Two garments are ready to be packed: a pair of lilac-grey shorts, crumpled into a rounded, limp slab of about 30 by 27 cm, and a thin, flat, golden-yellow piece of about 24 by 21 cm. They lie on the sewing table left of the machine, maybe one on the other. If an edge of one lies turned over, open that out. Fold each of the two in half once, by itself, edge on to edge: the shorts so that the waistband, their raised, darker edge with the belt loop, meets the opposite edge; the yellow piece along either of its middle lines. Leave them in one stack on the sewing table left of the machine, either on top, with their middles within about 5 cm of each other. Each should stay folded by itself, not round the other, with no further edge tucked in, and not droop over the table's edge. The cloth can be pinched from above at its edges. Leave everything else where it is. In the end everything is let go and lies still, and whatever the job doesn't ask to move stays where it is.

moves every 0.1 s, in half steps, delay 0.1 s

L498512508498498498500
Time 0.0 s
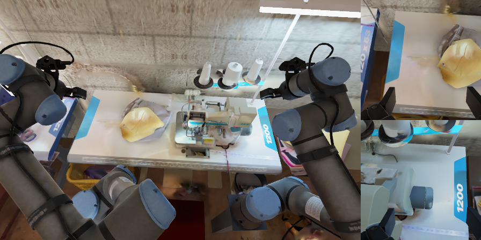C555 R602650387499588548600499504087 L398652383501588547600497503088

L493546530494496492500
L493596558487492485500
L500650582479488477500
L520696591473484473500
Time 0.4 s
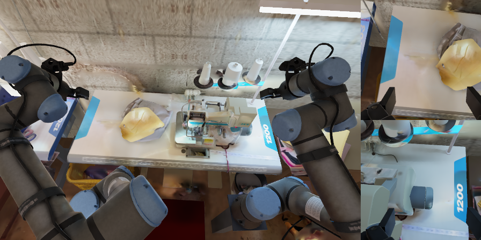C555 R602650387499588548600499504087 L397662389505590543599491506088

L548730588469482473500
L575752569465482478500
L596754542463482482500
L605740511463484488500
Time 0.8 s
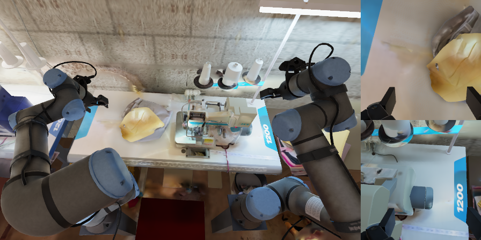C555 R602650387499588548600499504087 L406704404516595526596479520088

L600706487468484491500
L583660476476488495500
L553600480484492497500
L526544489494498500500
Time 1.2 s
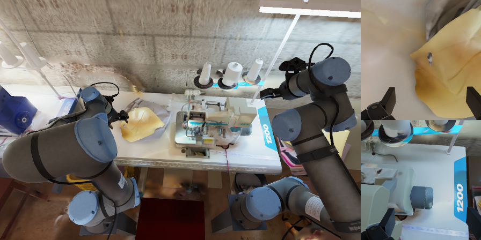C555 R602650387499588548600499504087 L422739402519598509592479533088

L506510496
hold
hold
hold
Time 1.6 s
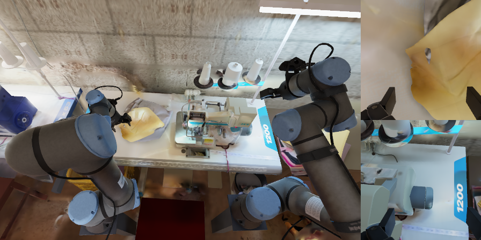C555 R602650387499588548600499504087 L424742402519598507592479534088

L498508498500500500461
L494514498500500500461
L492518496500502500461
L494514496498502500476
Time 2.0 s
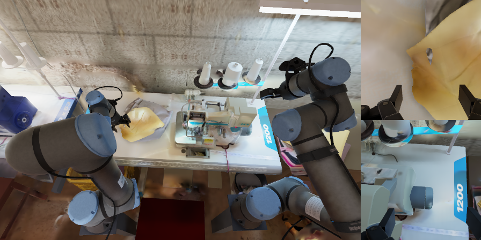C555 R602650387499588548600499504087 L424743401519598508592479534066

L496514496498502500490
L496514498
L494514500
L496514498
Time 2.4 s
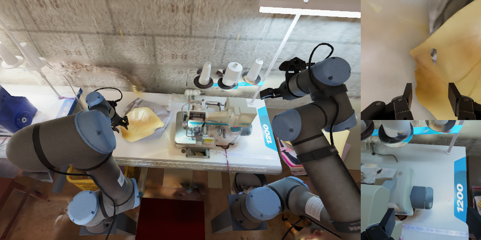C555 R602650387499588548600499504087 L423746401519598507592480533048

L496512498
L496510498
L498510498
L498510498
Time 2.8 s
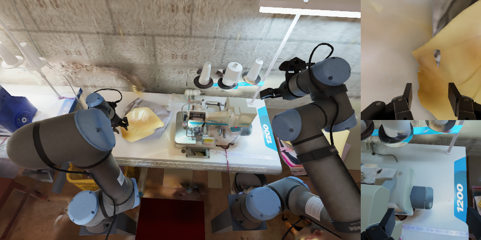C555 R602650387499588548600499504087 L422747401519598507592480533048

L500510500
L500508500
L500508500
L500508498
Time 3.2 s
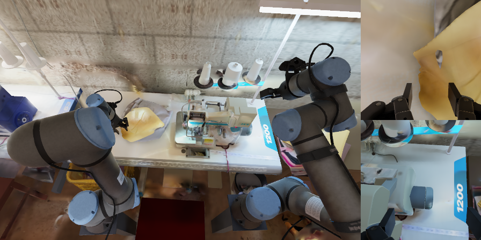C555 R602650387499588548600499504087 L422749401519598507592480533048

L500508498
L500508498
L498508500
L498508500
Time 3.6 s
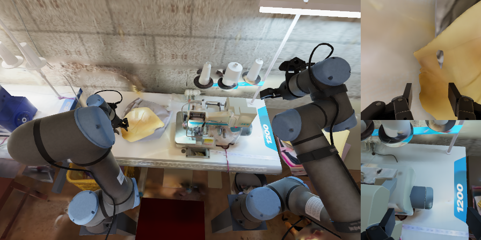C555 R602650387499588548600499504087 L422750401519598507592480533048

L500508500
L500508500
L500508498
L500506498
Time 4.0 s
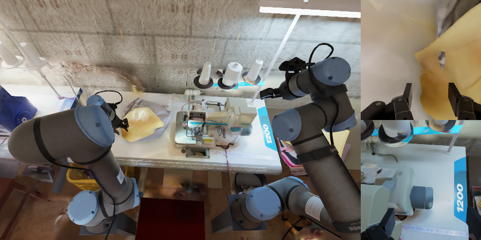C555 R602650387499588548600499504087 L422751401519598507592480533048

L500504498500500498460
L500504500500500498460
L500504500500500500460
L500502500500500500467
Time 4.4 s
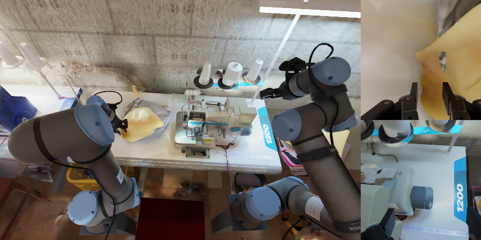C555 R602650387499588548600499504087 L422751401520598507592479533027

L500500500500500500481
L500500500500500500492
L500500500500500500492
L500500500500500500492
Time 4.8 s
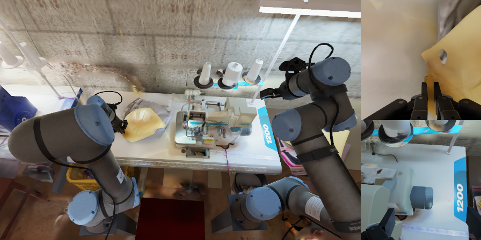C555 R602650387499588548600499504087 L422752401519598507592479533009

hold
hold
hold
hold
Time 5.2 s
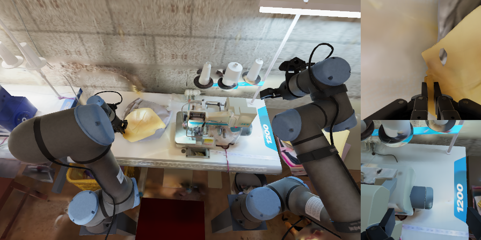C555 R602650387499588548600499504087 L422752401520598507592479533009

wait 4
L490496494500502504492
L479492489498506508492
L471486485498506510492
L471484487496506510492
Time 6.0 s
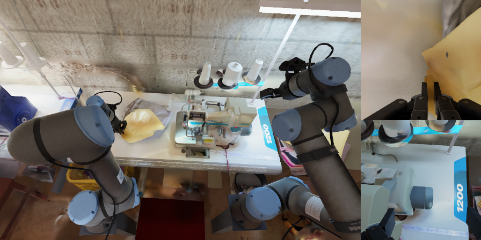C555 R602650387499588548600499504087 L420751399517598506593482531009

L472482491498506510492
L480488493498506508492
L478490495500506506492
L474492493500506506492
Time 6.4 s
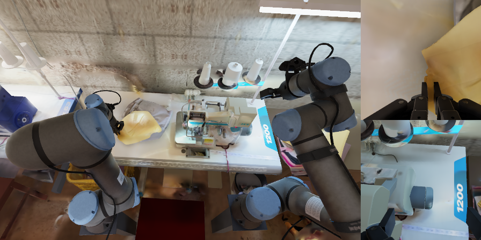C555 R602650387499588548600499504087 L416749397512599504595488528009

L466492492500508506492
L468492491498510508492
L468494491498510506492
L472492493498510506492
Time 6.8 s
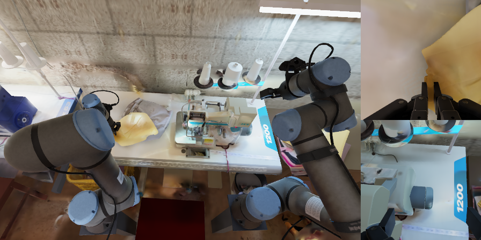C555 R602650387499588548600499504087 L410748395508600502597491523009

L468492493500508506492
L470494493500510506492
L466496496500510504492
L468498493500510504492
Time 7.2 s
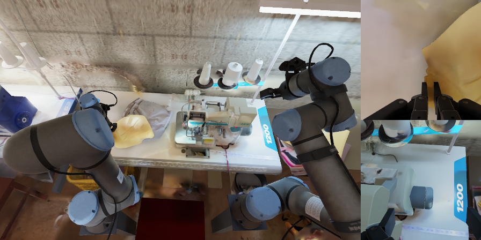C555 R602650387499588548600499504087 L405747394505600501598495517009

L466496494500510504492
L466496494500510504492
L476496497500508504492
L476498497500508502492
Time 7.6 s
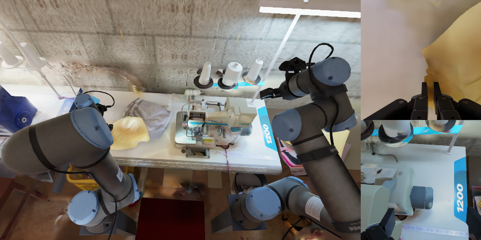C555 R602650387499588548600499504087 L399747392503600500599497511009

L474498499500508502492
L466498498500510502492
L466498498500510504492
L464500498500510502492
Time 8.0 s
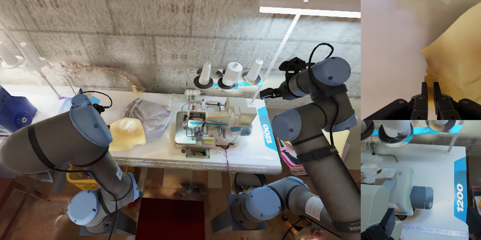C555 R602650387499588548600499504087 L394747391502600500600498505009

L466500498500510502492
L474500499500508502492
L474500499502508502492
L470500499502508502492
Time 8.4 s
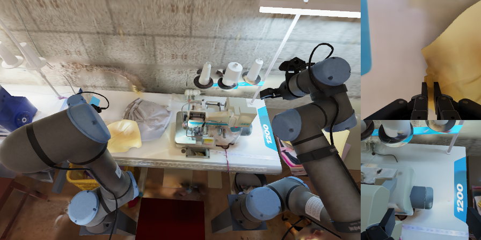C555 R602650387499588548600499504087 L389747391501600500600499499009

L466500498500510500492
L468502497500510500492
L466502500500510500492
L466502500500510502492
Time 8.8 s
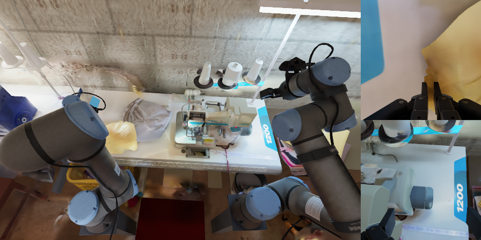C555 R602650387499588548600499504087 L383748390501600500600499493009

L474500501500506502492
L472500501500506502492
L470500501502506500492
L464502500502508500492
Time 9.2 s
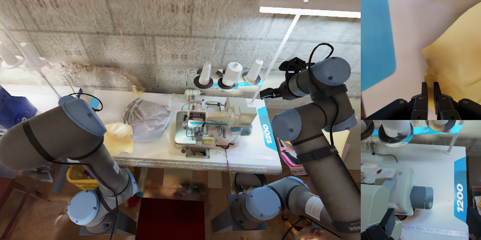C555 R602650387499588548600499504087 L378748390500600500599500489009

L466502500502508500492
L466502502500508500492
L466502502500508500492
L466502502500506500492
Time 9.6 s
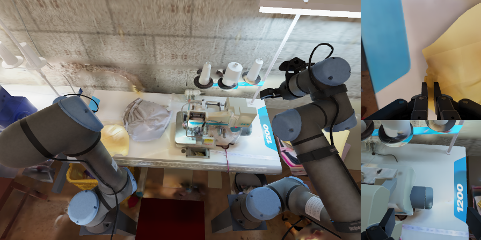C555 R602650387499588548600499504087 L372749389500600500599500483009

L466502500500506502492
L464502502
L464502502500506502492
L464502502500506500492
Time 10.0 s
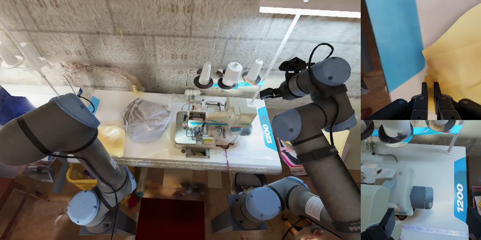C555 R602650387499588548600499504087 L366750389500600500598500480009

L474500501
L474502501
L472502501502502500492
L464502502502504500492
